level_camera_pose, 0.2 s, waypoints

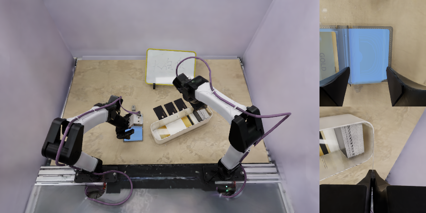R 227 799 459, 44 82 38, 75 -56 35, 1. L -155 927 369, 57 82 -5, 5 -9 -99, 63. Camera 957, 1 87 49, 100 -1 0
R557700365544582538575444535001 L461732342557582495505491401063

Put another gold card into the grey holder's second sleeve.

R557700365544582538575444535000 L462732343557582497506492400064
